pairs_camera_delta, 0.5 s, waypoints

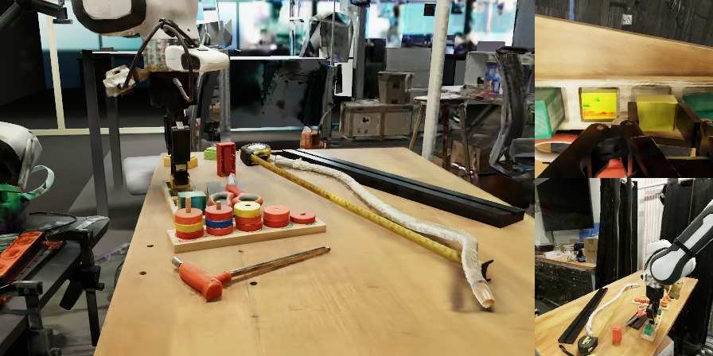R -145 -5 835, 0 96 27, -28 -26 92, 34. Camera 265, 0 -96 -27

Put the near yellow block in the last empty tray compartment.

position x=+3 y=+18 z=+5 rotation rx=-0.2 ry=-0.2 rz=+0.3 grip=-33
